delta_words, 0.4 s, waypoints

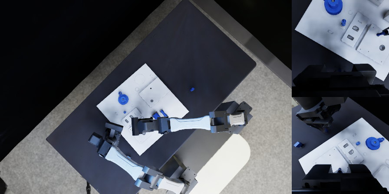R -5 1385 -42, -55 83 -4, -7 0 100, 10. L -182 1403 -129, 12 94 31, 96 -2 -29, 26. Camera 1428, 0 100 8, 100 0 0

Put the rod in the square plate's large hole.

R down 4 tipaway 0 close 7 L right 0 open 1
